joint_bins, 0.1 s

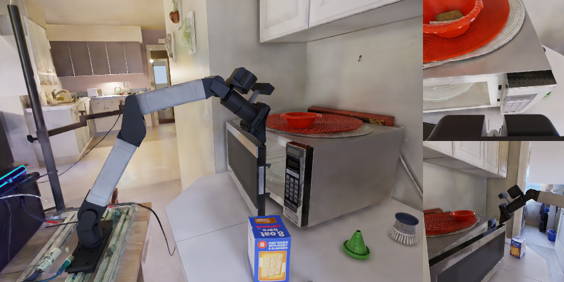R joints 8 123 133 -49 -2 -1, 553 78 311, 77 13 -62, 16 -99 -1, 0. Camera 295 -607 519, 12 95 -27, 99 -14 -5

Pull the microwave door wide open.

130 121 121 123 129 129 0
